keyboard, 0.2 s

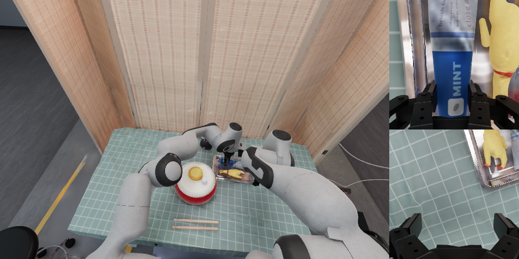R 347 843 463, 0 100 0, 47 0 88, 85. L 238 1020 668, 0 100 -1, -15 -1 -99, 32. Camera 1059, 3 73 68, 100 -4 0

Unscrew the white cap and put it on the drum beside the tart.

L> f6 x32
